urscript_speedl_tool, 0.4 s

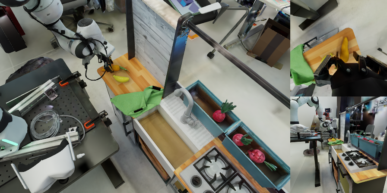R -205 947 747, 19 98 3, -14 0 99, 60. Camera 970, -1 87 50, 100 1 0

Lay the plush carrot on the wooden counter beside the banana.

speedl(in_tool([0.000, 0.000, 0.005, 0.00, 0.00, 0.01]), a=5)
rq_move(76)
